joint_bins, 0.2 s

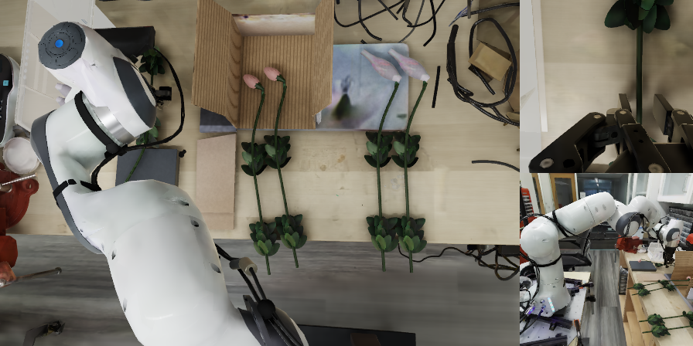R joints 15 66 20 -55 -19 123 -148, 718 355 24, 5 5 -100, 0 -100 -5, 29. Camera 469 -8 865, 12 15 -98, 2 -99 -15

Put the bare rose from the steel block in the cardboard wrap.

128 127 128 127 128 128 128 84
